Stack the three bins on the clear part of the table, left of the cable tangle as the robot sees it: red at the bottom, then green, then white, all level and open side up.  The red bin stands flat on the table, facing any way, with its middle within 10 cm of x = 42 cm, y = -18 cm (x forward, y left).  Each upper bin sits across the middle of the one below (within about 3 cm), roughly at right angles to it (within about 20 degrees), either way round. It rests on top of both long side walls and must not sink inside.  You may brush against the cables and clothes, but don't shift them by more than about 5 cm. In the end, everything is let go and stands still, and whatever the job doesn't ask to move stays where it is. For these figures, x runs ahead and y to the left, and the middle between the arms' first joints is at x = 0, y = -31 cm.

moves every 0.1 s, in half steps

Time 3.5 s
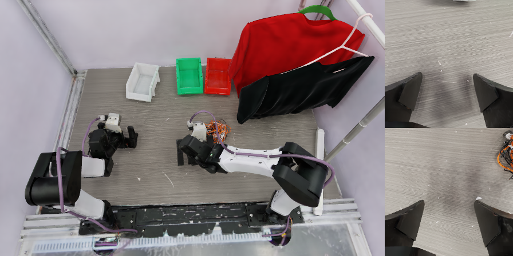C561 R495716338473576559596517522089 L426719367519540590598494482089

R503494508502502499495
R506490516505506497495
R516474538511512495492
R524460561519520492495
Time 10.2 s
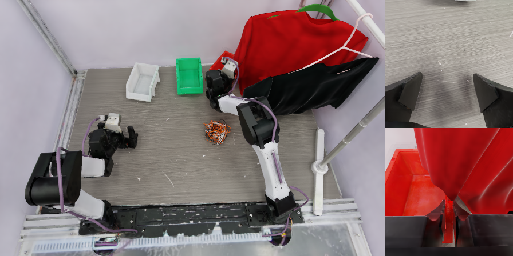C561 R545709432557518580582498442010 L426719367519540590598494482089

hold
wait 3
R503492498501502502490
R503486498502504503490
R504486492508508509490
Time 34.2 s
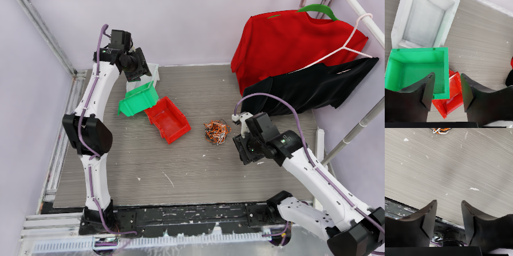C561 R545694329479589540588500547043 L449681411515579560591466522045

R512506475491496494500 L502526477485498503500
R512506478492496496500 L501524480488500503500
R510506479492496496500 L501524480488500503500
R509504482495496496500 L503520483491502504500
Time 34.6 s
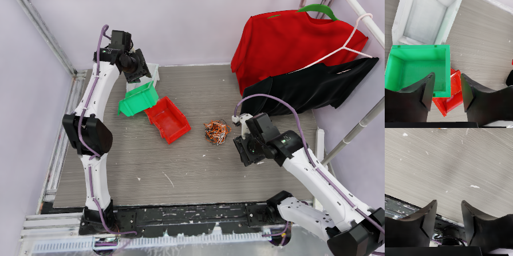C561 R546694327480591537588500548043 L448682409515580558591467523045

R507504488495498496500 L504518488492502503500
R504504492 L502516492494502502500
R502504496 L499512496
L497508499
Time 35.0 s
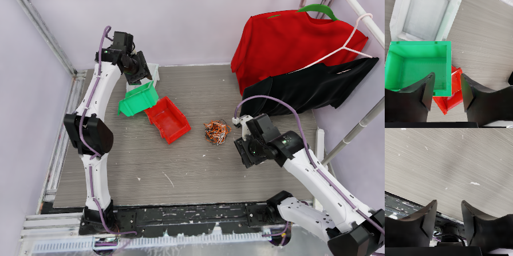C561 R547694326481591536587499549043 L449684408514582555592468524045

hold
hold
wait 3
L503508505500500500495
L506516508500502500495
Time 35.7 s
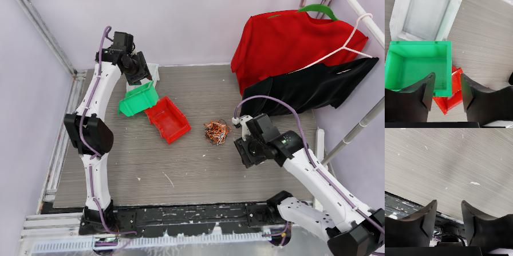C561 R547695326481592535587499549043 L449684408514582555592468524042

L509534518497502499500
L512548528497502499500
L515556533497504499500
L520548537501504497500
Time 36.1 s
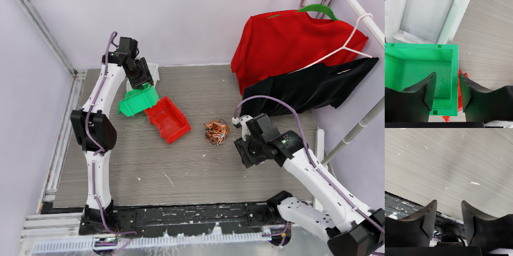C561 R547695326481592535587499549043 L449695410513586549592471526040

L524528532505506497500
L525512527507506496500
L525500519508506494500
L524496518508506494500
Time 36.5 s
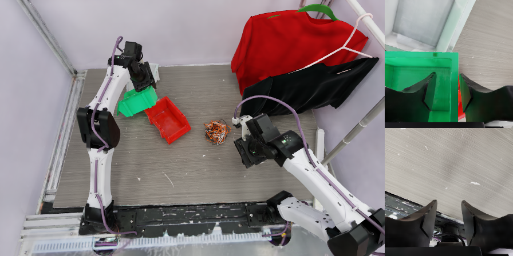C561 R547695326481592535587499549043 L451702411514587546592472526040

L520490516508504494500
L516490513507504496500
L512490511505504497500
L511490509505502497500
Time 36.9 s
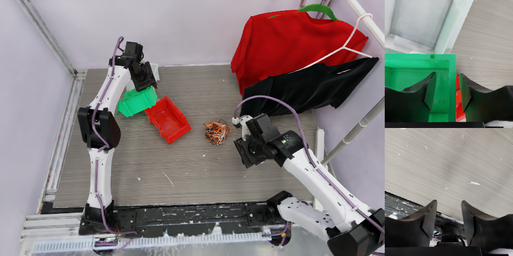C561 R547695326481592535587499549043 L451703412514587547592471525040

L511486509507502496500
L511480509508502497500
L511480509508502497500
L509482506506502498500
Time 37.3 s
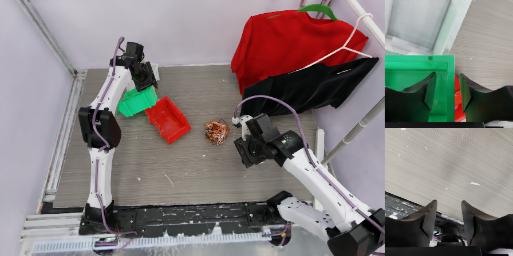C561 R547695326481591536587499549043 L452703412515587547592471525040

L506482506505502497500
L502484506
L499486506
L497492502
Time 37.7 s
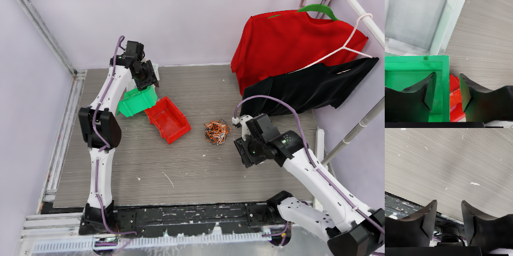C561 R547695326481591536587499549043 L454701413517586549592469523040

L496496501
L496500498
hold
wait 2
L499500498500500500461
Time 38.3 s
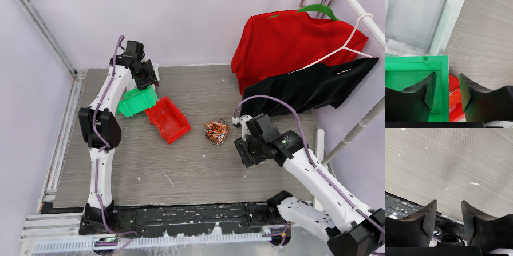C561 R547695326481591536587499549043 L454701413517586549592469523033

L499500498500500500461
L501500497498500501474
L499502496498500501492
L499502496498500501492
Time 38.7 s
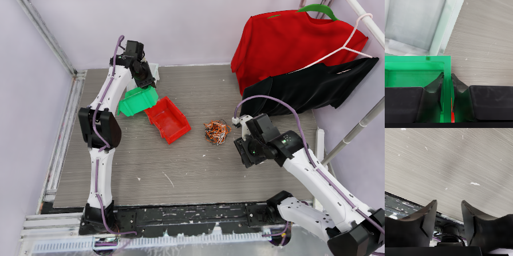C561 R547695326481591536587499549043 L454701414517585549592469523010

L498502497498500501492
L498490497499498503492
L498480497501498504492
L496454493503496505492
L493430493509496506492
L504406495518494512492
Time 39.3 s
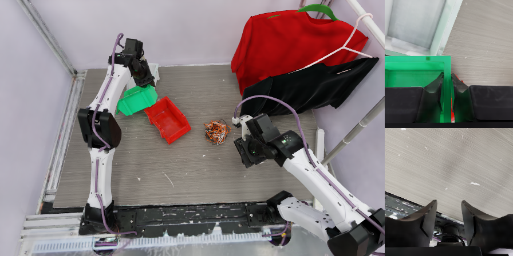C561 R547695326481591536587499549043 L453698413516585550592470523010

L513392491526494517492
L528394491533490528492
L537402494539486534492
L540428485539478541492
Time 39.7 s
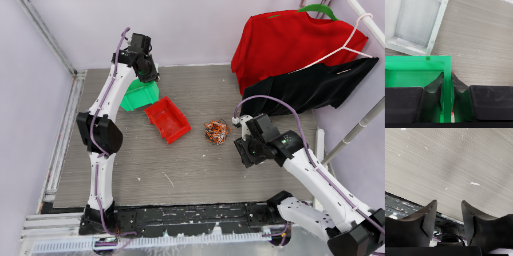C561 R547695326481591536587499549043 L458686410508581558595476520010

L541454482538472542492
L540470471536462539492
L540468463536458536492
L544462451540454531492
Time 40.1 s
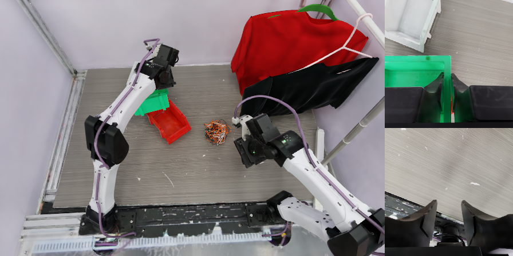C561 R547695326481591536587499549043 L471684402486572568597495525010

L547460440542452530492
L543470435541454525492
L536480435539454522492
L512492449532460519492
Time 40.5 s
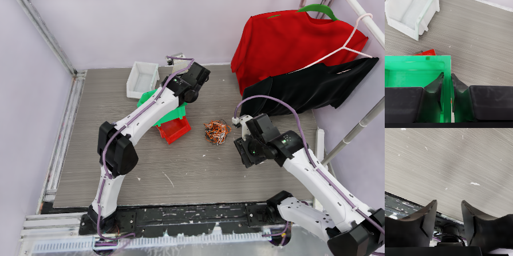C561 R547695326481591536587499549043 L484682392473560575594500534010

L493496464526466517492
L476502485517472515492
L464506497512476514492
L468506502507482514492
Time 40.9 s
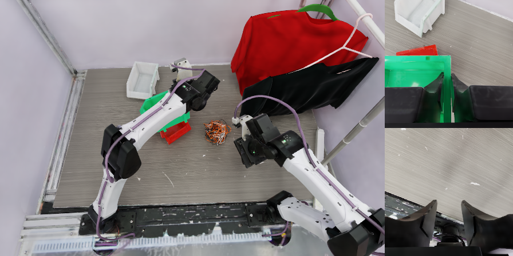C561 R547695326481591536587499549043 L486680387464552578590498543010

L475508502504486514492
L478510503504490514492
L481510503503490512492
L483508504503492512492
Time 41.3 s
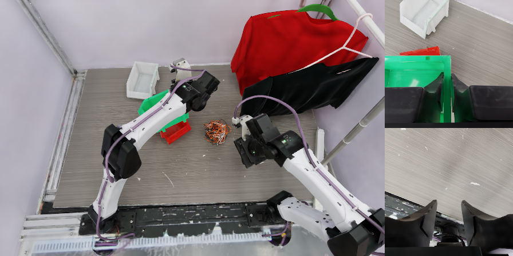C561 R547695326481591536587499549043 L484680387461550577589499546010

L488510503501494509492
L492506503502496506492
L497498502
L499490503
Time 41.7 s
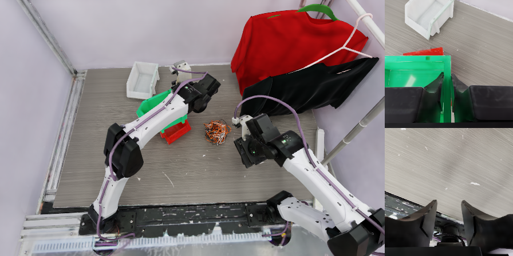C561 R547695326481591536587499549043 L483682387457548576588503548010

L501492502
L503494501
L503494501
L503494501
L503494501
L503494501
L503494501
L503494501
L503496501
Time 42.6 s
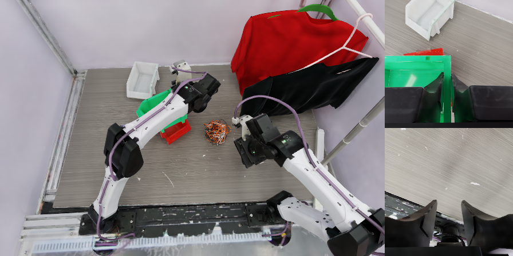C561 R547695326481591536587499549043 L483682388457548576588503548010

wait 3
L499502510
L497508521499498498492
L492522539499494498492
L487542557497492499492
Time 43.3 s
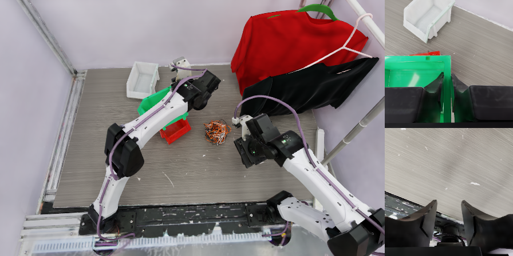C561 R547695326481591536587499549043 L483679391457547577587498549010

L483570547493492504492
L486586529492496506492
L495574511492500506492
L501560502495502503492
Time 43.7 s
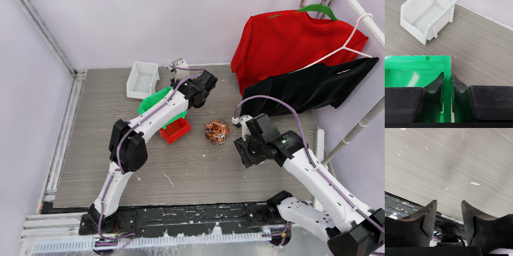C561 R547695326481591536587499549043 L481687395454547575585500552010

L501540502495502503521
L500534500495502503521
L499528498495502503519
L498528497493502504500
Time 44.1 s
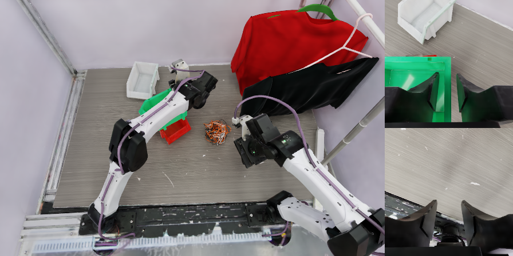C561 R547695326481591536587499549043 L482688396454547576585498552030

L498528497493502504500
L495530496492502506500
L497528495493502504500
L498512494493502504500
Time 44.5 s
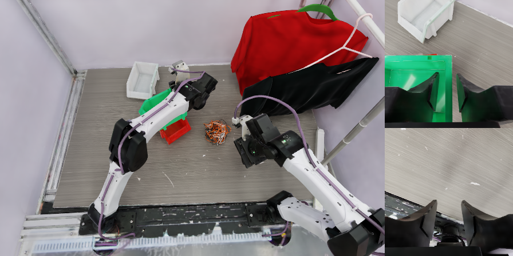C561 R547695326481591536587499549043 L481690395454547575585501552030

L503494493
L508464490497506499508
L512440485497508499508
L516422480499516498509
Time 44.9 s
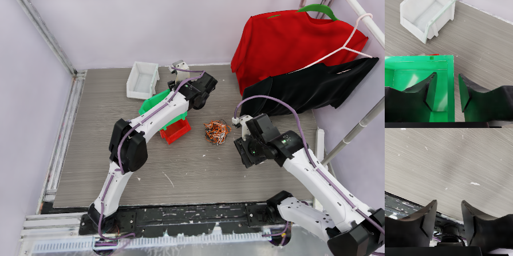C561 R547695326481591536587499549043 L481688395454547575586503551038

L516404477499520498500
L513394477498528497507
L508382480498534494505
L474398508496538493500
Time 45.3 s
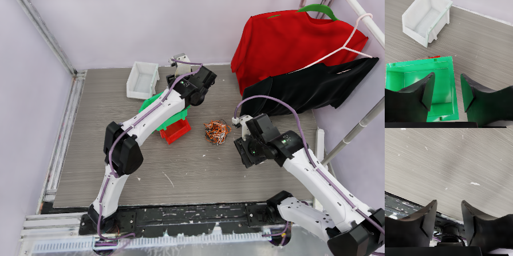C561 R547695326481591536587499549044 L482677393462549579591505541045

L443424533493542493500
L406470565490544492500
L383502588490544492500
L383522595494548492500
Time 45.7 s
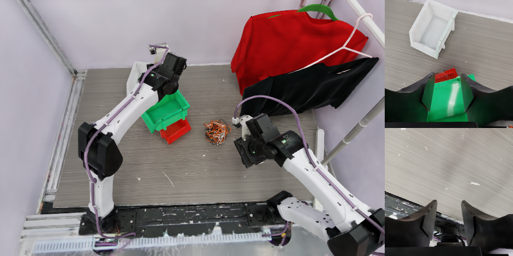C561 R547695326481591536587499549044 L463676400473556578596507528045

L398522592501552490500
L409518587507556488500
L412510588513558487500
L410506584517558486500
